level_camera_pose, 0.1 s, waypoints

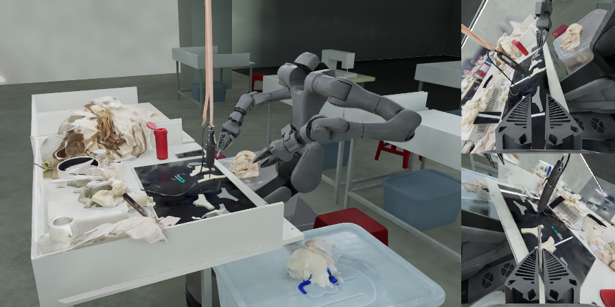R -53 708 1996, -40 60 -70, -89 -42 15, 9. L 123 634 1620, -63 61 48, 77 57 28, 37. Camera 803, 0 34 94, 100 0 0
R487677749460560430411458515009 L531659655437561548577557528037

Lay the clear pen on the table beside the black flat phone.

R479678762452560436412465533002 L531658655437561548577557528040
